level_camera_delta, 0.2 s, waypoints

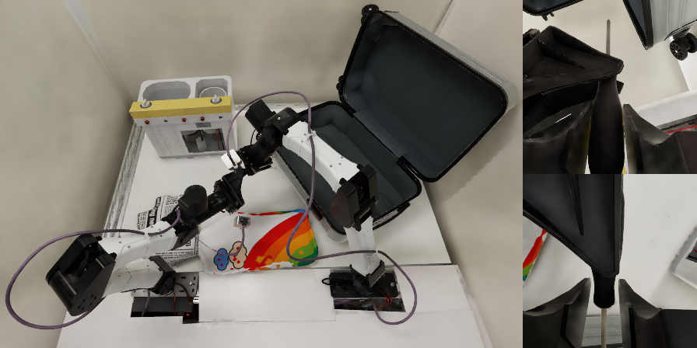R -55 751 483, -58 80 -15, -56 -27 78, 27. L -83 745 461, 76 17 63, -31 94 12, 27. Camera 949, -2 85 53, 100 2 0

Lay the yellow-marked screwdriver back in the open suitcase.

R500500500500500500473 L500500500500500500473
